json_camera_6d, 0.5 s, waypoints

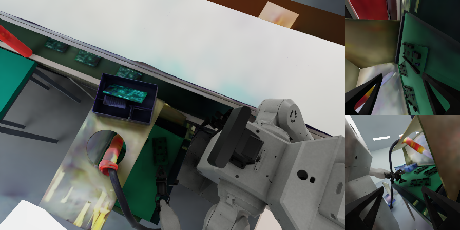R 205 97 1119, -84 45 -31, -54 -62 57, 89. L -73 335 1150, -8 -84 53, -6 54 84, 89. Camera 1275, 0 -27 -96
{"right": {"position": [0.205, 0.097, 1.119], "rotation": [-0.069, -0.646, -0.760, -0.538, -0.617, 0.574], "gripper": 0.089}, "left": {"position": [-0.073, 0.335, 1.150], "rotation": [0.995, -0.038, 0.091, -0.056, 0.537, 0.842], "gripper": 0.089}}

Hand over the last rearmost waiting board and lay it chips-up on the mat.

{"right": {"position": [0.205, 0.097, 1.119], "rotation": [-0.071, -0.647, -0.759, -0.540, -0.615, 0.575], "gripper": 0.090}, "left": {"position": [-0.070, 0.329, 1.102], "rotation": [0.996, -0.040, 0.084, -0.049, 0.540, 0.841], "gripper": 0.090}}
